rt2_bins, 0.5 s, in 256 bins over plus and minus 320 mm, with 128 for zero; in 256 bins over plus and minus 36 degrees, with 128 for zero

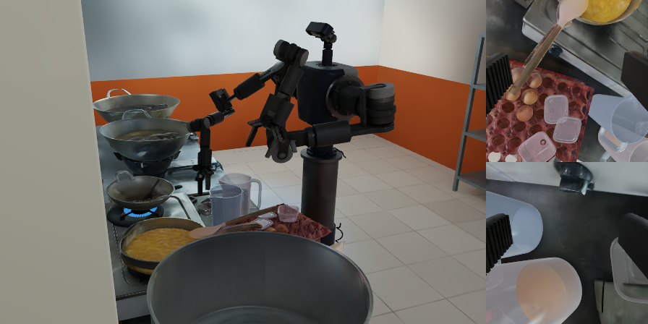R 524 -106 138, 21 59 -78, 22 -81 -55, 74. L 467 380 476, 45 0 -89, 50 -83 25, 75. Camera 990 1675 950, -32 -88 -34, -94 34 0

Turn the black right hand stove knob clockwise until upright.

0 131 132 121 158 140 97 3 128 128 128 128 128 128 0
